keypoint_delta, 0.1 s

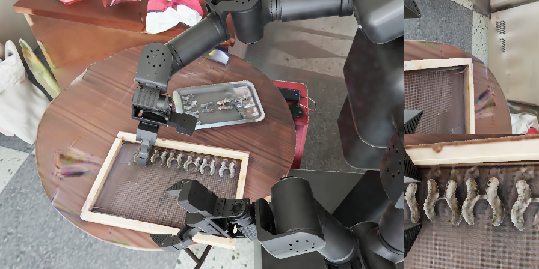R -179 831 557, -22 98 3, -15 0 -99, 55. L -107 713 308, -78 59 21, 25 -2 97, 108. Camera 846, 0 79 61, 100 0 0

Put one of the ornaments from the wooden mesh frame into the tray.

R501472500498500491501501510
